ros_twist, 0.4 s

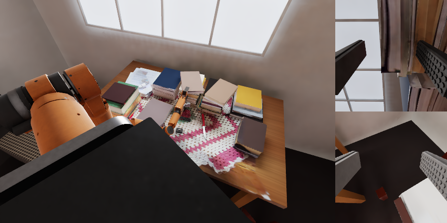R 620 -397 123, 75 0 -66, 1 -100 0, 73. L 626 569 161, 87 49 0, 0 1 -100, 65. Base. Head 50 49. Camera 31 46 868, 42 50 -76, 77 -63 0

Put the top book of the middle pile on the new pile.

right_twist: {linear: {x: 0.000, y: 0.000, z: 0.000}, angular: {x: 0.00, y: 0.00, z: 0.00}}
right_gripper: {position: 0.073}
left_twist: {linear: {x: 0.007, y: 0.007, z: 0.003}, angular: {x: 0.00, y: 0.00, z: 0.00}}
left_gripper: {position: 0.063}
cmd_vel: {linear: {x: 0.000, y: 0.000}, angular: {z: 0.000}}
head: {pan: 0.00, tilt: 0.00}
